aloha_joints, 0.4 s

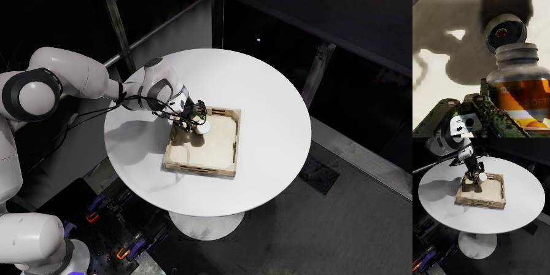R joints 45 44 -38 -108 0 148 112, 670 34 58, 20 -42 -89, 97 -4 23, 56. Camera 198 -454 1017, 40 38 -84, 69 -72 0
[0.783, 0.768, -0.657, -1.880, -0.007, 2.577, 1.951, 0.64]

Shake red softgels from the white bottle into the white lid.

[0.794, 0.752, -0.666, -1.895, -0.008, 2.575, 1.950, 0.17]
